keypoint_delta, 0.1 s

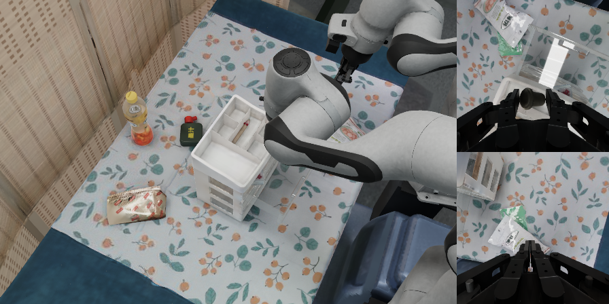R 286 1051 826, -16 99 4, 24 0 97, 1. L 119 1047 658, 2 99 16, -14 16 -98, 37. Camera 1327, 0 87 50, 100 0 0

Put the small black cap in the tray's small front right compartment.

R500500500501500505499500496 L500497503507494537497505466
